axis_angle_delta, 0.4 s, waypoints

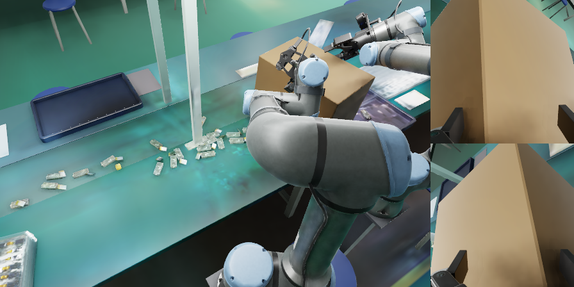R 492 -400 321, 55 60 -58, 4 -71 -70, 88. L 457 -223 318, 62 -52 -58, 6 -71 70, 88. Camera -161 495 956, 56 -33 -76, -50 -87 0

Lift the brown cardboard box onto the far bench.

right position: 0.0 0.3 0.8; rotation: 0.56 -0.62 0.55 0.8
left position: -0.1 -0.3 1.1; rotation: -0.72 -0.53 -0.45 0.9
